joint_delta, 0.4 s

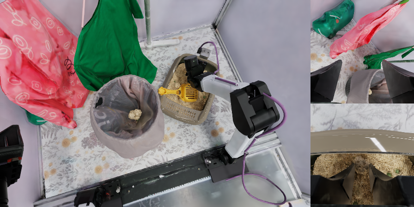R joints 7 116 65 2 35 31, 469 -325 28, 62 -49 -61, -61 -79 3, 28. L joints -5 49 82 -52 -24 -49, 241 334 415, 89 35 -30, 46 -65 61, 87. Camera 144 -1 767, 26 -7 -96, -27 -96 0

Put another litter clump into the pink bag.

R548347530341498492494
